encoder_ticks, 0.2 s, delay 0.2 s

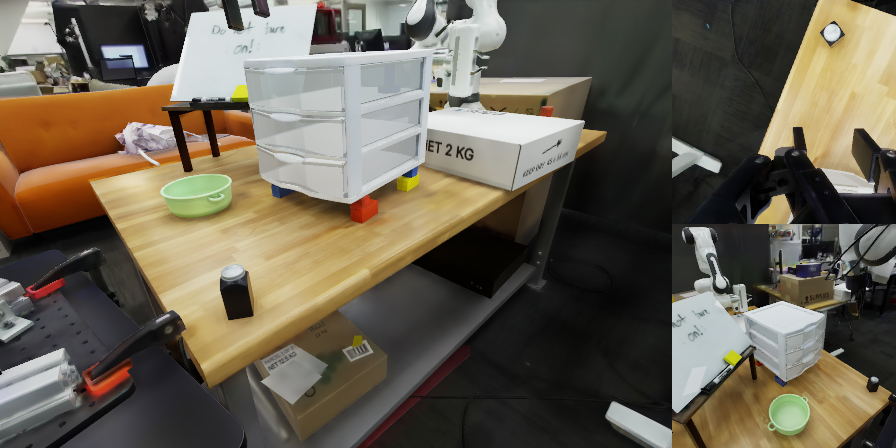R joints -3 -20 -3 -138 -18 111 -8, 402 -106 361, -11 -27 -96, -17 95 -25, 38. Camera 89 -474 315, 69 55 -46, 60 -80 -5
2013,1819,2016,479,1848,3316,1957,38

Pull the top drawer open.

2021,1804,2159,374,1635,3418,2196,37
